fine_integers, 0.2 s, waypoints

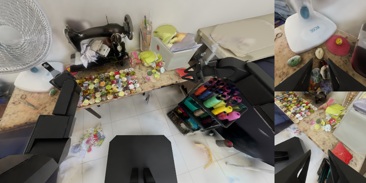R 555 -241 100, 36 64 -69, 87 -49 0, 48. L 564 481 45, 47 64 -60, 81 -59 0, 41. Base. Camera 217 24 500, 50 0 -87, 0 -100 0
55480,-24118,9991,-22126,-12964,-9558,4802,56376,48081,4505,-22324,-11268,-11091,4095,0,0,0

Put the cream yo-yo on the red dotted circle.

55459,-24076,9991,-22008,-13061,-9524,4890,56632,48245,4307,-22254,-11452,-11007,4158,-5,-1,8
